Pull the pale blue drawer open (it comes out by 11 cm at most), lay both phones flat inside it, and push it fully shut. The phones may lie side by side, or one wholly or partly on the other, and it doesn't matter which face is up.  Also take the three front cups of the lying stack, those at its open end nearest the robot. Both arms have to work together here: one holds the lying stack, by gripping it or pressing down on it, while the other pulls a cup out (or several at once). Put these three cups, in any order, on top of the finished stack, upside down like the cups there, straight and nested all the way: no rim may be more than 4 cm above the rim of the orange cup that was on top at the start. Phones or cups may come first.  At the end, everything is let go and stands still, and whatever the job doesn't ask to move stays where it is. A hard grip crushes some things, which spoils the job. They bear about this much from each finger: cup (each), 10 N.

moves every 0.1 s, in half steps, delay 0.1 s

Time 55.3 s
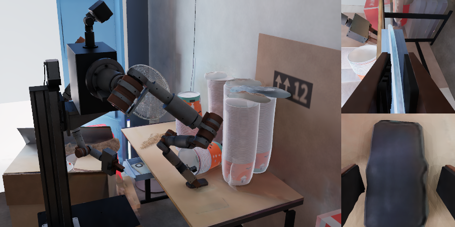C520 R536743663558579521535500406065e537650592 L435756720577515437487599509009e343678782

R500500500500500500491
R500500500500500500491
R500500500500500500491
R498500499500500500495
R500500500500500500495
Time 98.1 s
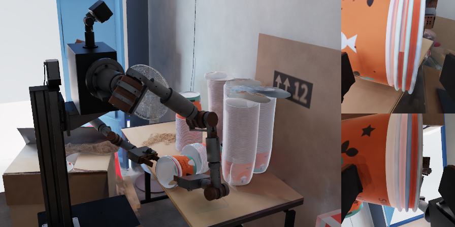C520 R517726649441523577420482443071e543637612 L486723681575511435437482424073e374688773

R501500509 L509502499
R502500507 L509500499
R500500506 L506500500
R500500506 L506500500
R500502504 L504500500
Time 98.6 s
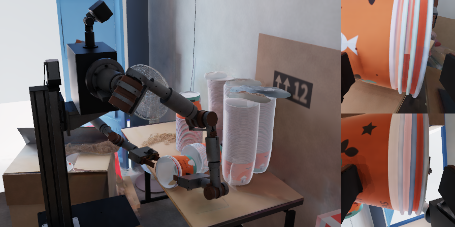C520 R517726650441523577420482443071e543636613 L488724681575512435437482424073e376688773

R500502504 L504500500
R502500505 L506500500
R502500505 L506500500
R500500504 L506500502
R500500504 L504500501
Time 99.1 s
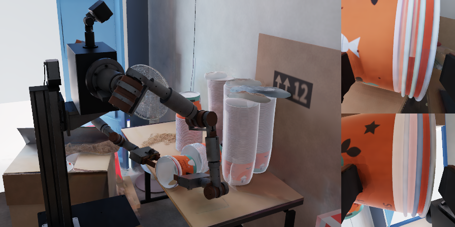C520 R517726652441523577420482443071e543636613 L490724681575511435437482424073e377688773

R502500505 L504500500
R500502504 L504502500
R500502504 L506502502
R500500504 L506500502
R500500504 L504500500
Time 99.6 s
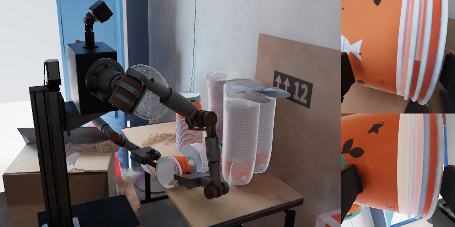C520 R517726653441523577420482443071e543637614 L491724681575511435437482424073e378688773

R501500503500500500495 L502500501500500500495
R499500502500500500495 L500500500500500500495
R500500500500500500495 L500500500500500500495
R500500500500500500495 L502500501500500500495e505502509
R502500501500500500495 L500500500500500500495
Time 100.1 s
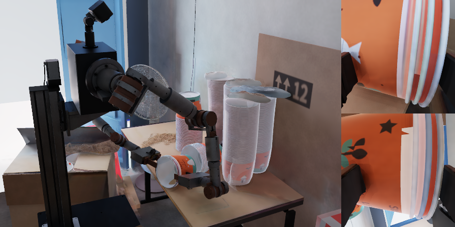C520 R517726653441523577420482443064e543637614 L491724681575512435437482424067e379688773

R500500500500500500495 L500500500500500500495
R500500500500500500495 L500500500500500500495
R500500500500500500495 L500500500500500500495
R500500500500500500495 L500500500500500500495
R500500500500500500495 L500500500500500500508
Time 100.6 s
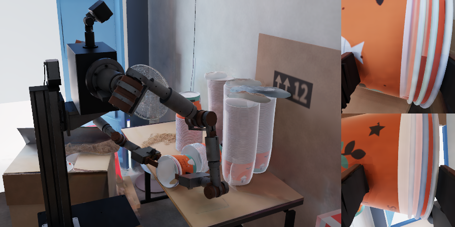C520 R518726654441523577419482444059e543637614 L492724681576511436438482424063e380688773

R500500500500500500495
R500500500500500500508
hold
hold
hold
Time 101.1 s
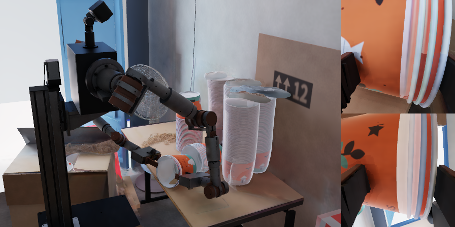C520 R518726654441523577419482444056e543636614 L492724681576511436438482424063e379688773

hold
R495490496511500489500 L495492496511500487500
R490480492522500477500 L490482492522500477500
R489478489526500474500 L487478489526500474500
R489478489526502474500 L487478489526500474500
R489478489526502474500 L487478489526500474500
R491476490524500473500 L487478489524500473500
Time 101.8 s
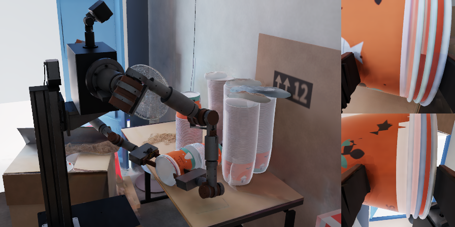C520 R515722651446519582419512443056e544635612 L489720679577509437436512424063e374687769

R494484493524500471500 L492484493524500473500
R498490499526500472500 L497492497526500472500
R498494499526500474500 L498494499526500472500
R499494497526500474500 L498494499526500474500
R499494497526500474500 L499494497526500474500
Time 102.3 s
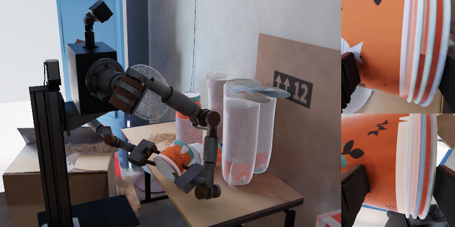C520 R514717650450513586426546450056e545635609 L488716678579502438444546431063e372687767

R499494497526500474500 L499494497526500474500
R497492501526500474500 L499494502526500472500e511504511
R498492506524500473500 L500492506524500471500e513504516
R501490509524500471500 L502488507524500473500
R503486510526500472500 L503488510526500474500
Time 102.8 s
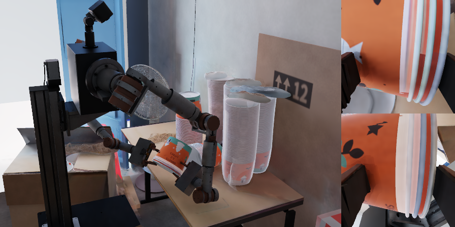C520 R514715651452505588442574464056e544638605 L487714678578496438460573445063e373687768

R502486512526500474500 L504488512526500474500
R501486513526500474500 L503486514526500472500
R502484516526500472500 L502486516526500472500
R502484516526500472500 L504486517526500474500
R504484517526500474500 L504484517526500474500e510506530
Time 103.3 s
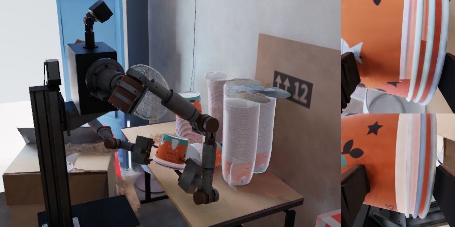C520 R515711654452496588465592485056e544639604 L487711681577492436481592466063e374687770

R503484519526500474500 L503482519526500472500e513506533
R503482519526500474500 L503482519526500472500
R503482520526500472500 L505484521526500472500
R502490512515500484500 L504490512515500484500
L503496503
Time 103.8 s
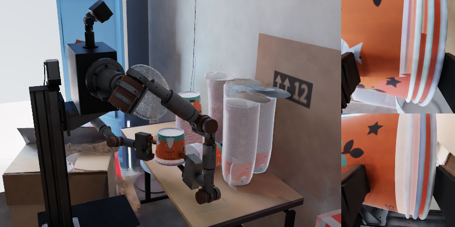C520 R516707659450488586489599507056e543641605 L488707685574489434505599489063e376688776

hold
hold
hold
R500494506500500500515 L502494507500502500514
R500488511500502500515 L503490514500502500510
R499478523500504500505 L506478528498504499500
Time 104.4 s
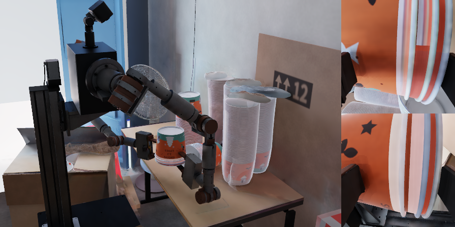C520 R515706659450488586489599508069e543640606 L489707687574489433506599490071e376689779

R503468536500506500500 L508468540500506500500
R504454549500508500500 L511454554501508498500
R504444555500510500500 L512446563500510500500
R505436562501510498500 L514440572500510500500
R503432568503510499500 L517436578501512498500
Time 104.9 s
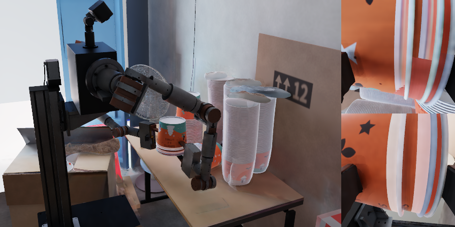C520 R516696671457488589489599508071e546629612 L492695700569488429505599488073e380688797

R504430571502512501500 L518434580501512498500
R504432571500512500500 L516434579501512498500
R504430571501510498500 L517434578501512498500
R504430571503510499500 L517434578503512499500
R504430571502512501500 L518436578503512499500
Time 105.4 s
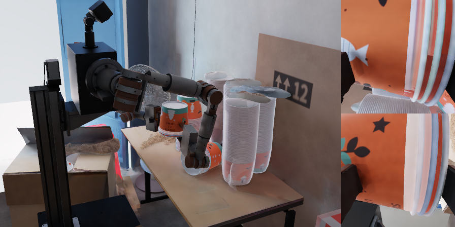C520 R516678689466488593490599510071e548611621 L496678721561488422504599487073e391679826

R502430570500512500500 L518434578501512498500
R502430570500512500500 L518436578503512499500
R502430570500510500500 L517436578503512499500
R502430572501510498500 L517434578501512498500e530414576
R502430572503512499500 L518434578501510498500e525414566
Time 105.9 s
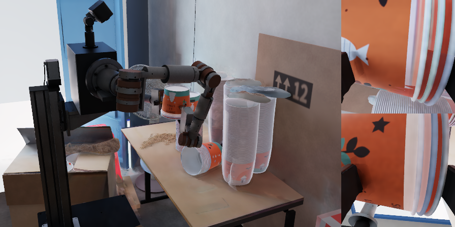C520 R517661707477488596491599510071e546595628 L501661741551487415502599487073e403658851

R502436565502510501500 L519440572503510499500
R501442558500508500500 L517446565503510499500
R500452548501508498500 L513456553503508499500e510448530
R500460539501506498500 L511466543e502466518
R500472526 L510476530501502498500
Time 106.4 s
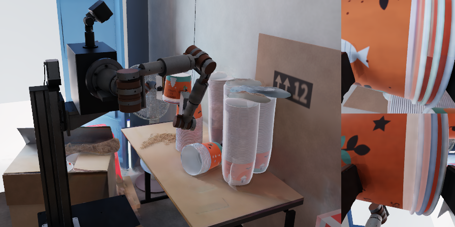C520 R518647722485488598493599511071e542583633 L504646757544488411501599487073e409639864

R500480517502502501500 L505482519
R501492509e502500494 L503492510
Re505502493
hold
hold
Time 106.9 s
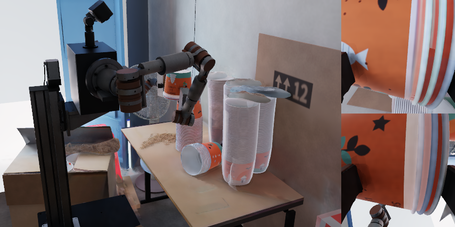C520 R518644726486487598493599512071e541580634 L505643761543488410502599487073e409636865

hold
R502502505 L502504505
R506504511 L506508511
R510502517 L510506517
R513502520498500499500 L515502521502502501500
R515500523 L516500524
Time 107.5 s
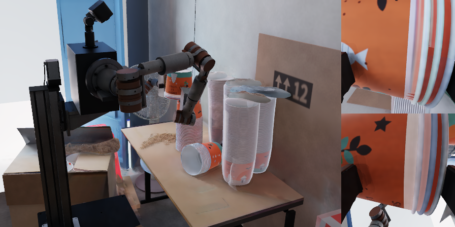C520 R520644728487487598493599512071e541580635 L507644764542487410502599487073e409636865

R515500523498500499500 L516498526e498502499
R515500523e505502493 L514500525502500501500e496506499
R512500520498500499500e506504491 L513500520
R514498519 L513500520504500501500
R515498521496500499500 L515500523
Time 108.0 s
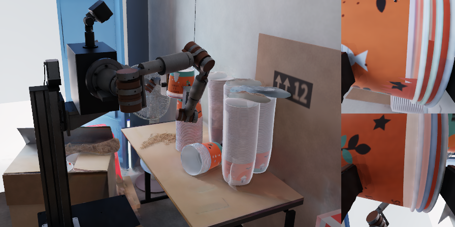C520 R523644734486490599494599510071e540581635 L510645770542489410501599489073e410634866

R515500523 L514500525504500500500
R515500523498500499500 L514500525
R515500521496500499500 L516500526504500501500e503498499
R512500518 L513500520e501502498
R513500520e505506493 L513500520
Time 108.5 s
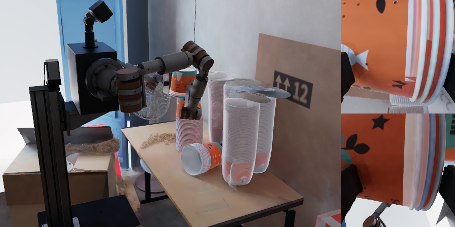C520 R527645740486493599494600506071e539580636 L514645776542493409499600492073e412631867

R515500523496500499500e506508491 L515500523502500501500
R517498522 L516500526504498501500
R517498522498500499500 L516500526504498500500
R515500523496500499500 L514500525504500500500
R512500520 L513500520
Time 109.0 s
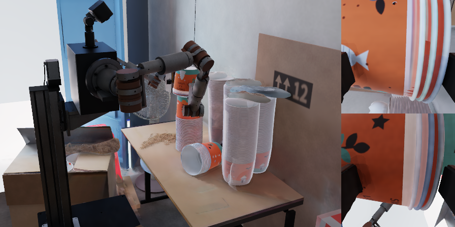C520 R531645745486496599495600504071e540581636 L518644782543495410499600494073e414630867

R512500520 L513500520504500501500
R513500520498500499500 L515500523
R515500521496500499500e504506495 L514498525504500501500e508502497
R515500523e504510495 L516500526e508504497
R517500522498500499500 L516498526503500499500
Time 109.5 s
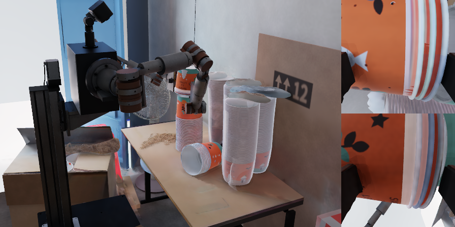C520 R534644751486498599497600501071e539581638 L521645789542499409498600498073e416627867

R514500519 L513498520
R510504517496500499500 L512504518504500501500
R510510517 L512508518
R508516512e506524496 L507516514
R504526506e509532493 L504524506
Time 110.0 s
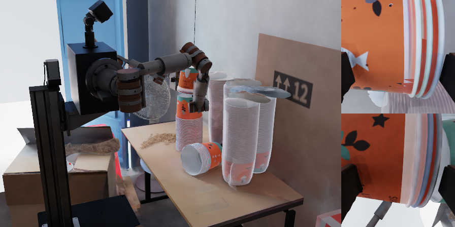C520 R538645756486500599497600499071e538584639 L524646794542501409497600500073e418627866

R503520503 L503520503
R502520501 L502520501
R500526500 L500524500
R500530500 L500530500
R500530500 L500530500
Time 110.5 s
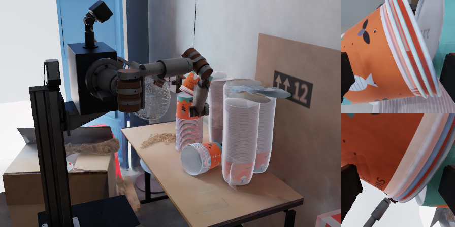C520 R539652757486501599497600499071e539591638 L525651795542501409497600499073e419630864

R500530500e506532491 L501528498
R498524499e506528490 L501522498e499522491
R501524498 L500524500e498522488
R501528498 L500526500
R500530500 L500528500
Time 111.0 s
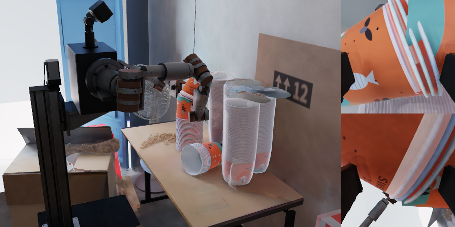C520 R538658757486501599497600499071e539598638 L525659795542501409497600500073e420634862

R500530500 L500528500
R500526500 L500526500
R501526498 L499526502
R501528496e504530489 L499528502
R502532494e503532488 L499528502
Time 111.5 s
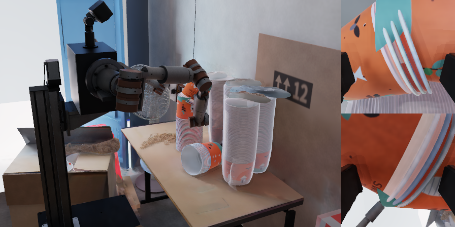C520 R539665757486500599498600500071e539604638 L525665795542501409497600499073e421638860

R502528494 L499524504
R500528496 L499524504
R501528496 L499528504
R501524496 L499522502
R500520496 L499518502
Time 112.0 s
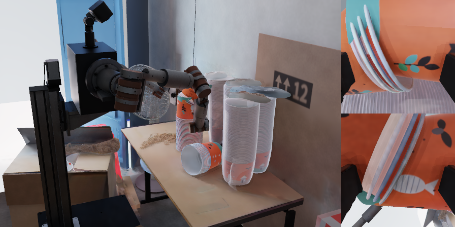C520 R539672756486501599497600499071e538611637 L525672796542501409497600499073e422641857

R501520496 L499518504
R501522496 L499520504
R501520496e503522488 L499518502
R499516497e503520488 L499516502
R501512498 L499514502
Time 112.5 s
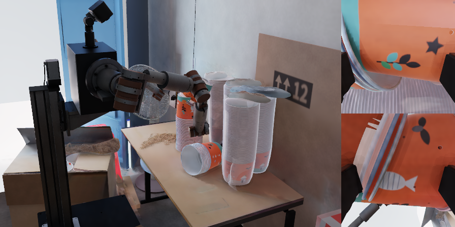C520 R539677755486500599498600499071e537616637 L524676797543501409497600499073e423643855

R501512496 L499512502
R502512494 L499510502
R504508489 L496506509
R506504485 L494504515
R507486481 L493486519
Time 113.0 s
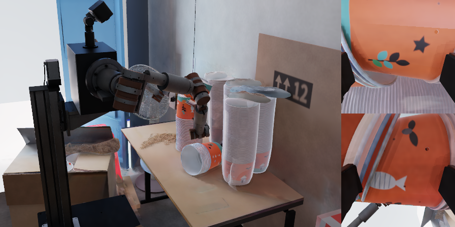C520 R540679753486500599497600499071e538617635 L524679798542500409497600499073e423643855

R505470476 L490468520
R494448472 L475450514
R480434470 L462438509
R464424466 L446432500
R454424464 L438432495
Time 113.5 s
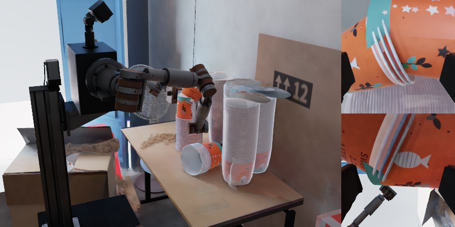C520 R536669746485501599497600499071e543607630 L517668801542501409498600500073e416637862

R473456481 L460462497
R498484495 L487492501
hold
hold
hold
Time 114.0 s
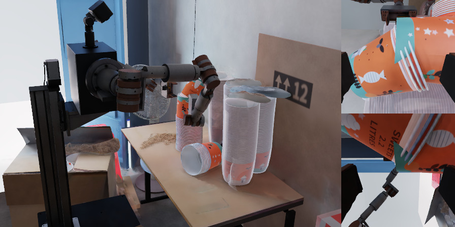C520 R531660743485500599498600500071e546597627 L511661801542501409498600500073e408632867

hold
R508504507497502507500 L511504500498500510500
R518508514493502517500 L522506498495502517500
R520508514493500519500 L524504499493502517500
R518506514494500515500 L524506499493500517500
R517506511494502515500 L522506498496500516500
R517506511494502515500 L520504499497502514500
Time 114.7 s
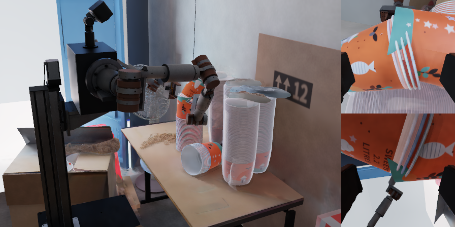C520 R536662745487504599483598494071e546598627 L516662801542503409483598495073e413632866

R513504510496500511500 L517504500496502511500
R512504509498500510500 L515504500496500511500
R512504509498502510500 L513504499496500511500
R510506508496502509500 L513504499496502509500
R508504507496500509500 L513504499497502507500e511514487
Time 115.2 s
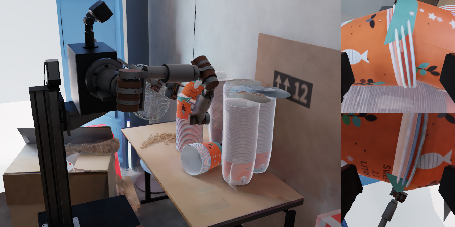C520 R540663748487506599473596491071e545599628 L520664801540503409472595491073e418632864

R509504506497500507500 L511502500499500508500e508514490
R509504506497500507500 L511500500498500506500
R505502504 L506502500498500506500
R505502504499500504500 L507502498
R505502504498500506500 L507502498499500504500
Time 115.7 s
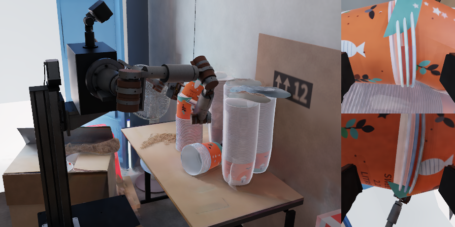C520 R542664750487507599466593489071e545599629 L522664801540504408466593489073e421634862

R505502504 L506502500498502506500
R506502502499500504500 L506500500498502506500
R506502502498502506500 L506500500
R503502503 L504502500499500504500e500510494
R503502503499500504500 L504502500e500512494
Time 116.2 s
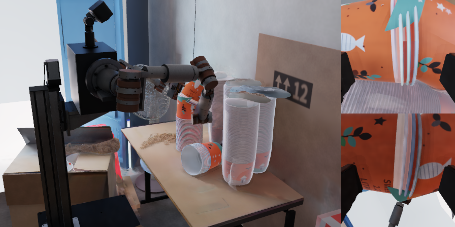C520 R543665750487509599463592487071e544599630 L524665801539504408462592488073e423634861

R504502501 L506498500499500502500
R504502501499500502500 L504502500499500504500
R503502503499500504500 L504504500
R503502503 L504500500499500504500
R503502503499500504500 L504500500
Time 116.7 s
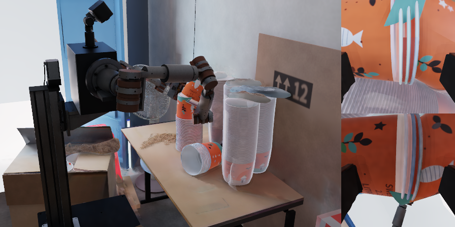C520 R544665751487509599459590486071e544599630 L525665801539504408459590487073e424635860

R504502501 L504502500500500504500
R504500501499500504500 L504502500
R504502501 L504500500499500502500
R501502503
hold
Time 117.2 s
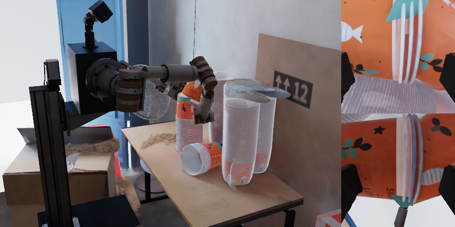C520 R545665752487510599457589485071e544600631 L526665801539505408456589486073e425635859

hold
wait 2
R498500506 L501500496
R496500509502502501500 L503500493
R496500511 L506498491497500501500
R496502511 L506498491
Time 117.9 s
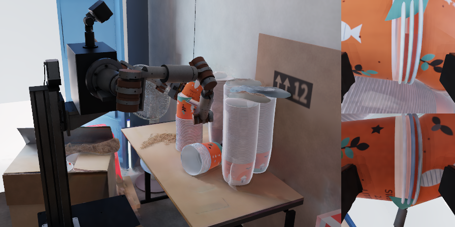C520 R544665753487510599457589486071e543600632 L527665800539505408456589486073e426635859

R496500511502500501500 L504498491
R496500509 L503500493498498499500
R499502504 L501500496e498512495
R500500504 L501498496
R500498506 L504496495
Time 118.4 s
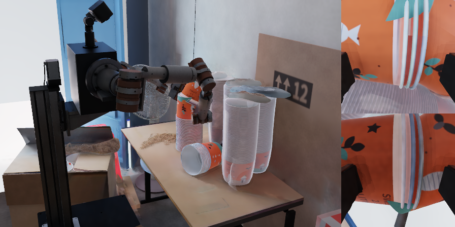C520 R544666755488509599456589486071e542602633 L527665798539504408456589485073e426636858

R500496506 L503496493
R500496506 L502498494
R500498506 L501498496
R499498504 L503498497
R499498504 L503498497
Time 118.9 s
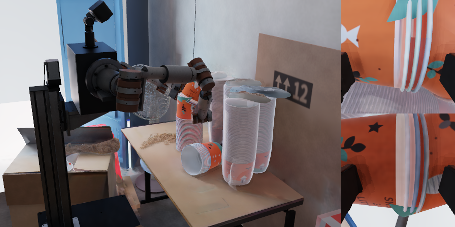C520 R544665757488509599456589487071e542602634 L528665797539503408456588484073e426637858

R501494509 L505494493
R501490513 L508490490
R501494509500500500495 L506494491500502500495
R499498502500500500495 L501498496500502500495
R500500500500500500495 L500500500500500500495
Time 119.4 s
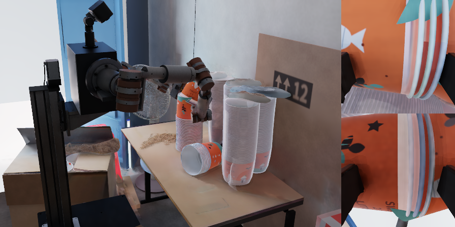C520 R544665758488509599456589486068e541602635 L530663795539503408456589485070e427636857

R500500500500500500495 L500498500500500500495
R500500500500500500495 L500500500500500500495
R500500500500500500495 L500500500500500500495
R500500500500500500495 L500500500500500500495
R500500500500500500495 L500500500500500500495
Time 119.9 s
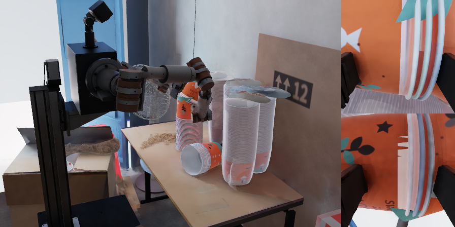C520 R544665758488509599455588486061e541602635 L529663795539504408456589485065e427636857

R500498500500500500495 L500500500501500498495
R500500500500500500495 L500500500500500500508
R500500500500500500508
hold
hold
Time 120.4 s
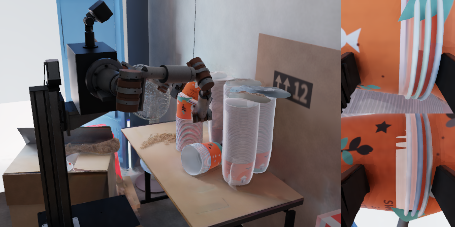C520 R544664758488509599455588487058e541602635 L530663795539503408456589485063e427636857

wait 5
R500494500503500493500 L500494500503500493500
R500488500505500487500 L498488499503498486500
R498482499507498481500 L496482500505498483500
R496478499507498477500 L492480499507498477500
R493476497508498475500 L488478497508498473500
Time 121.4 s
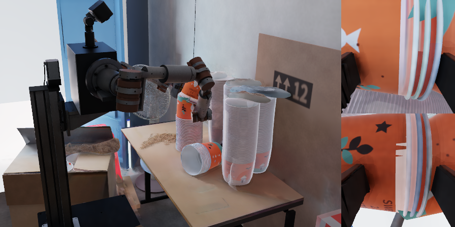C520 R544662758488506599466594490058e541601635 L529660795540502408466593487063e425637858

R488476497508498473500 L484478496509498471500
R488478497511498472500 L484476496511498472500
R488478497510498474500 L483478495510498474500
R489482496507498477500 L484482496507498477500
R491484496507498483500 L488486497506500481500
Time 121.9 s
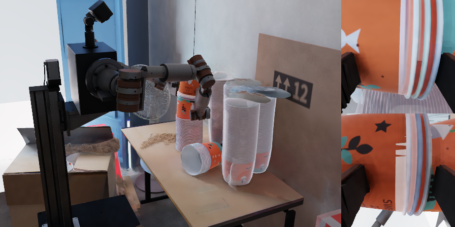C520 R541656757487501599491600498058e542599634 L525655794542500409491600496063e419637861

R496492499504500491500 L494494498504500491500
hold
hold
hold
hold
